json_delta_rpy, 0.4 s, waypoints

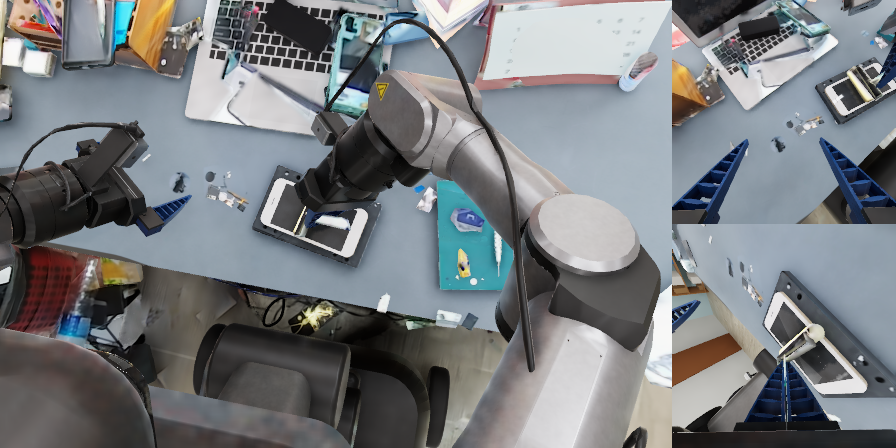R 257 -14 57, -46 52 -72, 27 -69 -67, 2. L 286 213 98, 46 -36 -81, -61 -79 0, 100. Camera 183 -169 863, 9 15 -98, 17 -98 -13

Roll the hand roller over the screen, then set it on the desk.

{"right": {"position": {"x": 0.8, "y": 5.5, "z": -3.9}, "rotation": {"roll": 0.2, "pitch": -0.4, "yaw": 0.0}, "grip": 0.00}, "left": {"position": {"x": 0.3, "y": 0.2, "z": 0.0}, "rotation": {"roll": 0.1, "pitch": -0.1, "yaw": -0.1}, "grip": 1.00}}
